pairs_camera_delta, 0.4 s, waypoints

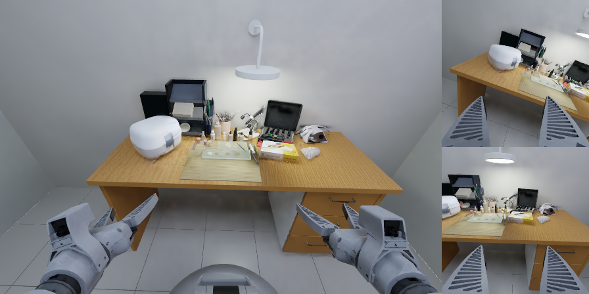R 285 173 503, 1 -19 98, 100 0 -1, 119. L -245 163 501, -3 -21 98, 95 -32 -4, 119. Base. Camera 637, 1 -83 -56

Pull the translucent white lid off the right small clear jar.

R: position x=+0 y=+0 z=+0 grip=-1 | L: position x=+0 y=+0 z=+0 grip=-1 | base forward=+20 left=-3 turn_left=-0.3
